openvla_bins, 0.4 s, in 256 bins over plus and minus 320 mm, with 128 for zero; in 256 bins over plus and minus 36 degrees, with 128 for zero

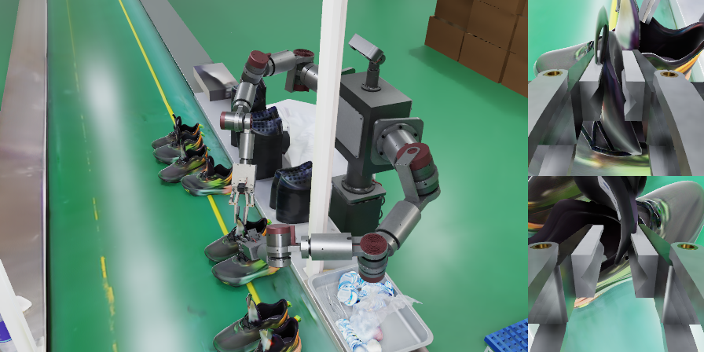R -83 156 1787, -8 100 6, -99 -9 13, 17. L -62 212 1677, -30 -5 95, 92 -26 27, 11. Camera 1267, 0 -83 -56

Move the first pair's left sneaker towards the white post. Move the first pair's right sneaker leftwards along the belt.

128 129 129 128 128 128 0 128 128 128 128 126 128 0
